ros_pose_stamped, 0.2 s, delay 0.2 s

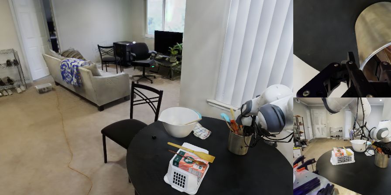R 701 -419 142, 22 -24 -94, 73 68 -1, 30. Camera -114 534 904, 87 -25 -41, -28 -96 -1
pose: {position: {x: 0.7007, y: -0.4187, z: 0.1422}, orientation: {x: 0.391, y: 0.905, z: -0.069, w: 0.152}}
gripper: {position: 0.0302}

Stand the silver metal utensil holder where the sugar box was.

pose: {position: {x: 0.7088, y: -0.4239, z: 0.1347}, orientation: {x: 0.399, y: 0.901, z: -0.070, w: 0.159}}
gripper: {position: 0.0195}
